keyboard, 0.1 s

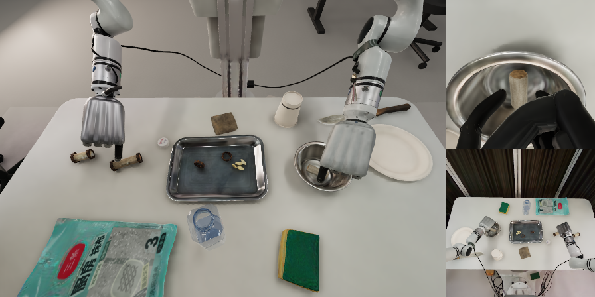R -299 412 267, 0 100 1, 32 0 -95, 41, tips -36 89 124, -52 123 139, -39 71 78, -49 76 61, -64 78 50. L 232 435 206, -23 97 12, -48 0 -88, 32, tips 21 93 122, 42 122 143, 33 73 79, 47 77 69, 61 81 58. Camera 469, -4 84 54, 100 4 0

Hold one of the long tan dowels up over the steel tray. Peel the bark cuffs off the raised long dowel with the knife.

R> d1 s1 x2 L> z7
